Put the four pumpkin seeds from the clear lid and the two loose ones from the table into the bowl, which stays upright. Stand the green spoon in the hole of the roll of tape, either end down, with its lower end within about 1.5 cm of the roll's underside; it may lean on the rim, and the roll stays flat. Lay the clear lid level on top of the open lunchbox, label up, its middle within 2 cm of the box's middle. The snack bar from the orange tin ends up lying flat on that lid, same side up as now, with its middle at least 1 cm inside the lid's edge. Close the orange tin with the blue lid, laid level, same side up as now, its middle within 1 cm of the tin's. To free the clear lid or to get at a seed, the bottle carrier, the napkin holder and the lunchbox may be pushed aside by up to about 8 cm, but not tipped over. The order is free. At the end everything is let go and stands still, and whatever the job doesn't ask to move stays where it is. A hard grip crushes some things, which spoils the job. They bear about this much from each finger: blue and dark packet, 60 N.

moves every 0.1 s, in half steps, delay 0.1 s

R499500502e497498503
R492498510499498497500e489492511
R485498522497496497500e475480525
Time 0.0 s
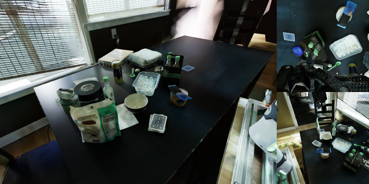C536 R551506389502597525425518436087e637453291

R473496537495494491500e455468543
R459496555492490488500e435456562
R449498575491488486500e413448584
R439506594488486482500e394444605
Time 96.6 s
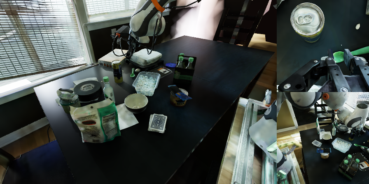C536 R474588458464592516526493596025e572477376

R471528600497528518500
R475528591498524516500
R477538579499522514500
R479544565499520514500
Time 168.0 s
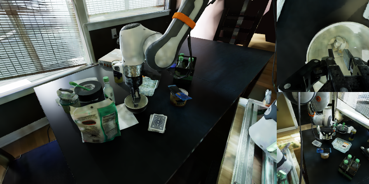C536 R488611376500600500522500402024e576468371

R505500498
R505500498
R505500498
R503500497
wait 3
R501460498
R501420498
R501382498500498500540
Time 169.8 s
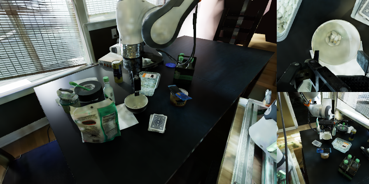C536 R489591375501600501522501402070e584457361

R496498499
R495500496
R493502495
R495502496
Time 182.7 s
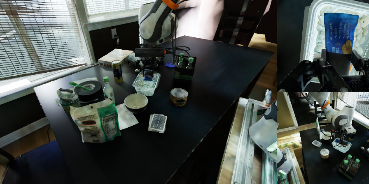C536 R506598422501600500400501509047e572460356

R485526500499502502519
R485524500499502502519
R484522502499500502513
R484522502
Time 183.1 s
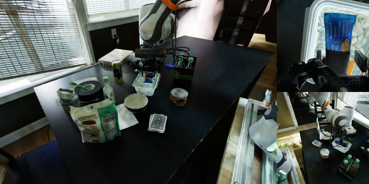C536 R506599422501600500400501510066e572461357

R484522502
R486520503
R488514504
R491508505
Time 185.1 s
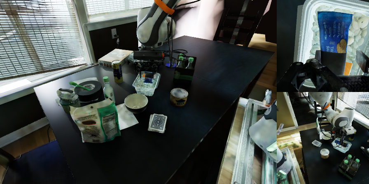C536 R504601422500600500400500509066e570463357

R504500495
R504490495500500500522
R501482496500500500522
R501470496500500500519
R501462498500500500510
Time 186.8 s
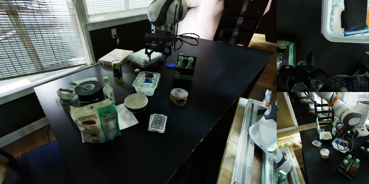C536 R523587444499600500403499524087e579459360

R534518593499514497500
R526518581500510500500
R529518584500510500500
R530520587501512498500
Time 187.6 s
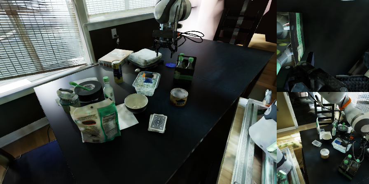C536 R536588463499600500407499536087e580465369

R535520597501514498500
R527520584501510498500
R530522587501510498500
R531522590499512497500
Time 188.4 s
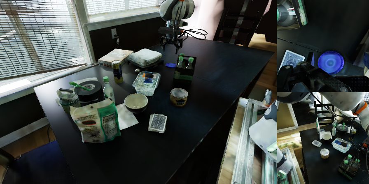C536 R549589483499600500412499548087e582474379

R537522598501514496500
R529522584501512498500
R531532585501512498500
R532542588500512496500
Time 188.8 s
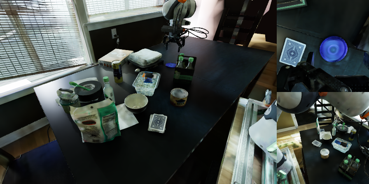C536 R555589493498600500415499553087e584481385

R533548590500514496500
R525546579501512496500
R512558563501508496500
R500562543501506496500
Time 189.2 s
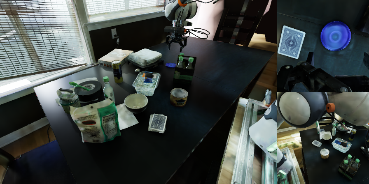C536 R562594503498600499418499557087e585490391

R492564531
R490560526
R492552525
R494544526
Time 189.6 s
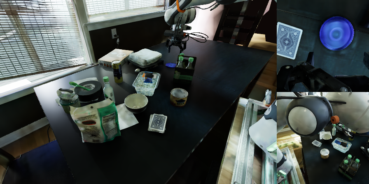C536 R562600504499600498418500557087e585495393

R495538524503504497500
R496536522503504497500
R494536521
R494538521
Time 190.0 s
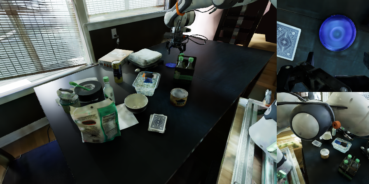C536 R562603505499600498418500557087e585498394

R492534520
R493528519
R493522519505504498500
R491518518505504498500
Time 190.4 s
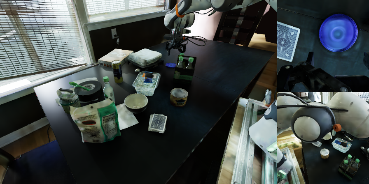C536 R562605505499600498418501557087e585500395

R491518518505504498500
R491518518505504498500
R492518514
R494514510
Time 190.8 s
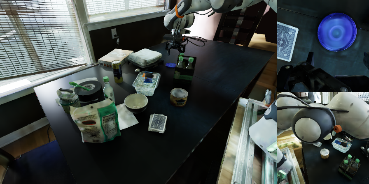C536 R562606506499600499418500558087e585501395

R495508507
R499502504
R501496503
R504494500
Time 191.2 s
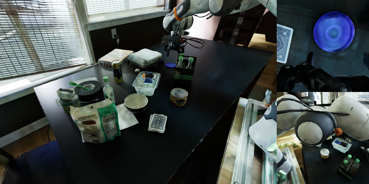C536 R561608507499600500419499558087e585503396

R507496498
R506498496
R504498495
R502498494
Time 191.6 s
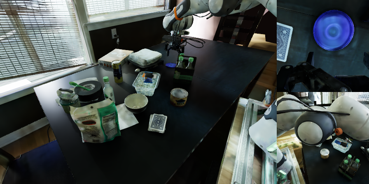C536 R561608508500600500419500558087e584504396

R502500494
R502500494
R502500494
R504526495
R504546495
R503562497
R502560501
R500554506
R497542512
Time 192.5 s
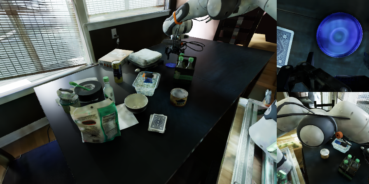C536 R562616506501600499419502558087e584507396

R495528513
R494520515
R494518515
R494518515
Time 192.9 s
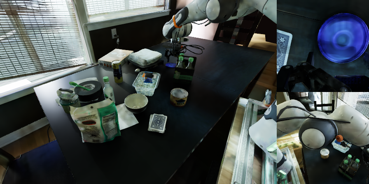C536 R562619505502600498419502558087e584509397

R494518515
R491516512
R489512511
R488510508
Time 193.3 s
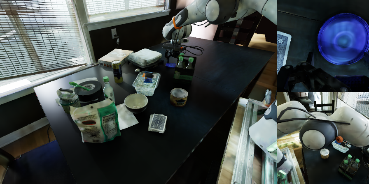C536 R562621505502600499419502558087e584510397

R487510506
R486512503
R487512501
R487512499
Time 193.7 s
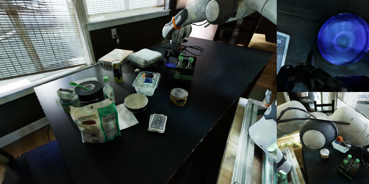C536 R562621506502600499418502558087e584510397

R489512500
R492512499
R494512500
R494512500
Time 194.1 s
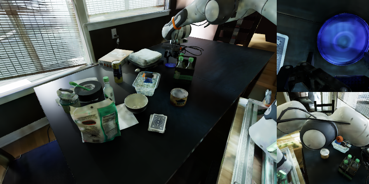C536 R561621506502600500418502558087e583510397

R494510500
R494510498
R497510497
R500510496
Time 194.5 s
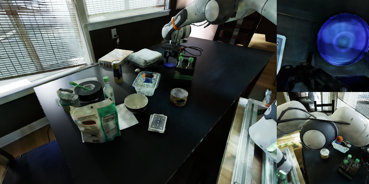C536 R560621506501600501419500558087e583510397

R500510496
R500510494
R500508494
R500508494
R500508494
R500508494
R500502494
R500494494
R501494498
R499492502
R498494506
R498494510
R497496512
R497498514
R499502513
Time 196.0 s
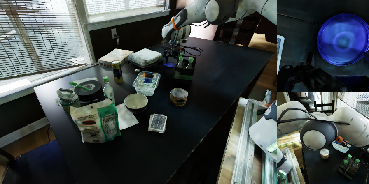C536 R560621507501600501419500558087e583511397

R500504511
R500506506
R499506502
R498506499
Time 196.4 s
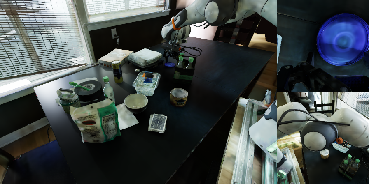C536 R560621507500600501419499558087e584511397

R497506497
R495506496
R494508493
R493508491
R491508490
R491508490
R493508491
R494508489
R495508490
R495508490
R495508490
R495508490
R495508490
R495508490
R495508490
R495508490
R495508490
R495508490
R497502490
R498494493
R498488493
R500482494
R502476494
R502468494
R501468498
R499468502
R498468506
R496466509
R496468509
R498470510
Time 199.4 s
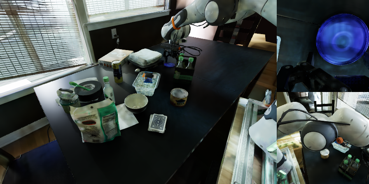C536 R558620507500600501419499559087e584511397

R499476508
R502478507
R502480507
R502480507
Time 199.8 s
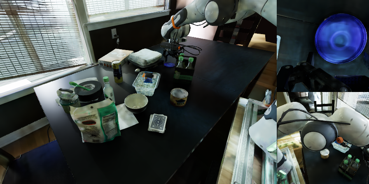C536 R558619507500600501419499558087e584511397

R502482507
R503490508
R504498506
R505502504
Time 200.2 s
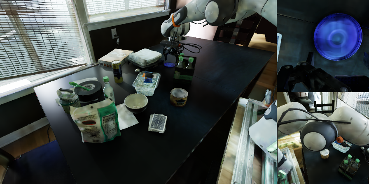C536 R558616508500600500419500558087e584512397

R504506501
hold
hold
hold
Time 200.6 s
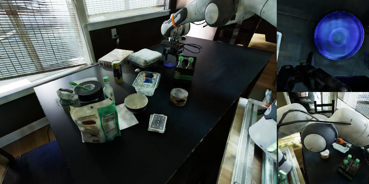C536 R558617508500600500419500558087e584513397

R500496500
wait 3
R499500502
R499502504
R499506504
R499510504
R499514502
R499516502
R499516502
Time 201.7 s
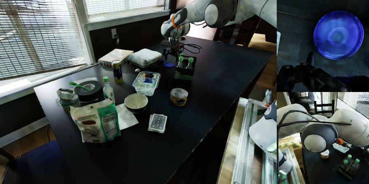C536 R558618509500600500419500558087e584514398

R499516504
R500516504
R500516504
R500516504
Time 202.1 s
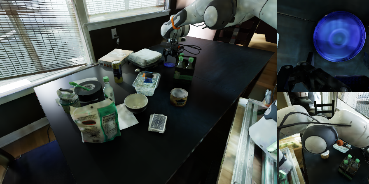C536 R558619509501600500419501558087e584515398

R500516504
R499514504
R499512502
R498508499
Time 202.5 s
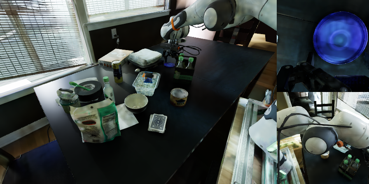C536 R558621508501600499419501558087e584516398

R496506499
R494506498
R493506495
R492506493
R493506491
R493506491
R495506491
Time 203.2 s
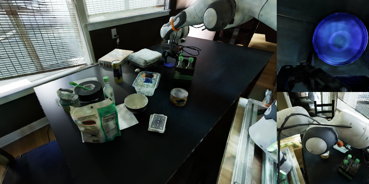C536 R558621508501600500419501558087e584516398

R497504492
R497504492
R497502492
R497502492
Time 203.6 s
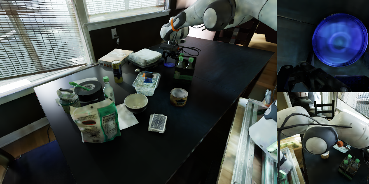C536 R558622508501600500419500558087e583516398

R497498492
R498496493
R498496493
R500496496
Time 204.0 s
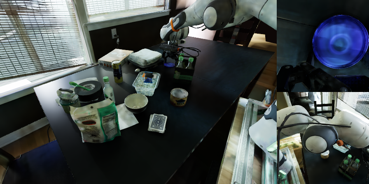C536 R557622507501600500419501558087e583515397

hold
hold
hold
hold
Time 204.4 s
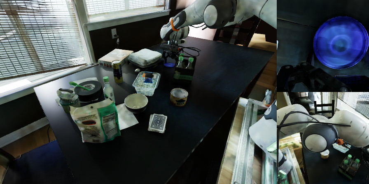C536 R558622507501600500419501558087e583514397

hold
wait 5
R499502502499500502484
R499502502499500502484
R499502502499500502487
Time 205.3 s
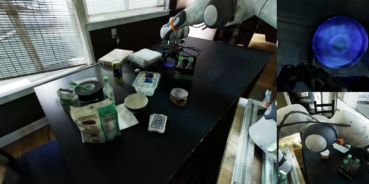C536 R557622507500600500419500558084e583514397

R499502502499500502488
R499502502500498500488
R497502501500498500488
hold
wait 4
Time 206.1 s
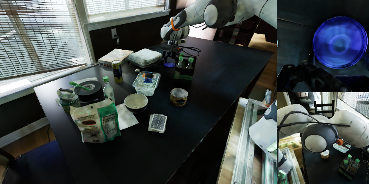C536 R557622507500600500419500558084e583514397

hold
hold
hold
hold
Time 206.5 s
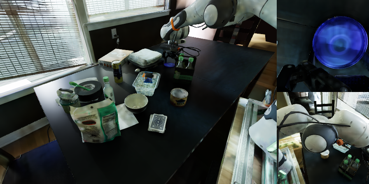C536 R557622507500600500419500558084e583514397

hold
hold
hold
hold
